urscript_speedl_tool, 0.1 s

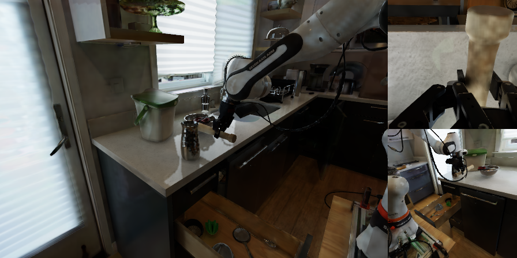R 119 340 809, -21 97 13, -67 -4 -74, 35. Camera 428, 0 36 93, 100 -1 0

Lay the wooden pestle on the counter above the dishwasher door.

speedl(in_tool([-0.070, -0.023, 0.128, -0.01, -0.02, -0.07]), a=5)
rq_move(254)
